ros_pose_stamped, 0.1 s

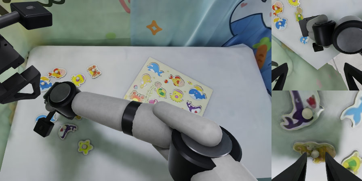R 415 136 26, 0 0 -100, 54 84 0, 28. L 398 148 316, -2 -3 -100, -69 -72 3, 89. Camera 251 -48 607, 37 -7 -93, -5 -100 6
right_pose: {position: {x: 0.4148, y: 0.1358, z: 0.0255}, orientation: {x: -0.282, y: -0.959, z: 0.000, w: 0.000}}
right_gripper: {position: 0.0280}
left_pose: {position: {x: 0.3976, y: 0.1479, z: 0.3158}, orientation: {x: 0.927, y: -0.374, z: -0.002, w: 0.016}}
left_gripper: {position: 0.0892}

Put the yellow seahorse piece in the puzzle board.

right_pose: {position: {x: 0.4137, y: 0.1362, z: 0.0200}, orientation: {x: -0.280, y: -0.960, z: -0.001, w: -0.001}}
right_gripper: {position: 0.0284}
